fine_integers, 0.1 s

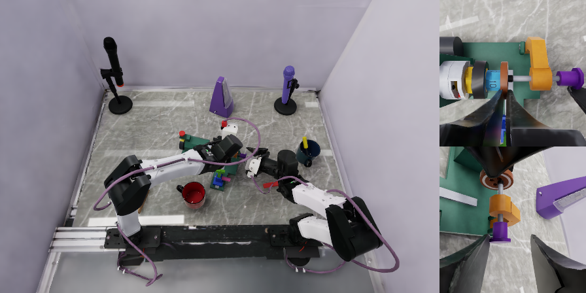R 289 -127 134, 54 80 -26, 67 -21 71, 52. L 303 -33 131, 72 -19 -66, -26 -96 -1, 8. Camera -165 17 978, 51 -4 -86, -2 -100 3
28945,-12695,13415,-14952,-19095,-18491,5249,30277,-3341,13115,27493,-3753,12384,782

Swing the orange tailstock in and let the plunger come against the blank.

27589,-13967,12190,-15175,-19275,-18046,5222,30383,-3353,13484,27388,-3686,12458,0
